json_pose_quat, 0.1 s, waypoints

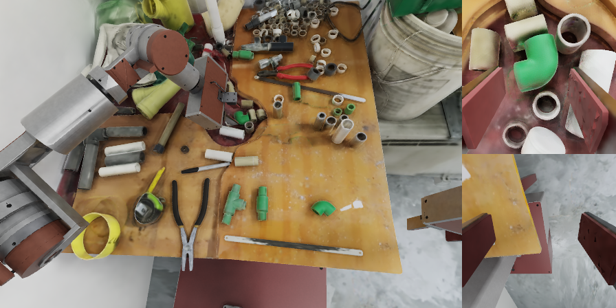R 406 -362 83, -9 15 -98, -16 -98 -14, 63. L 664 61 28, 7 -41 -91, -100 -2 -6, 45. Camera 348 -58 589, 32 18 -93, 13 -98 -15
{"right": {"position": [0.406, -0.362, 0.083], "rotation": [0.073, -0.993, 0.075, 0.050], "gripper": 0.063}, "left": {"position": [0.664, 0.061, 0.028], "rotation": [0.124, 0.694, -0.688, 0.172], "gripper": 0.045}}

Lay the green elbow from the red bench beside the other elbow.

{"right": {"rotation": [0.077, -0.993, 0.073, 0.049]}, "left": {"position": [0.666, 0.059, 0.023], "rotation": [0.124, 0.695, -0.687, 0.173]}}
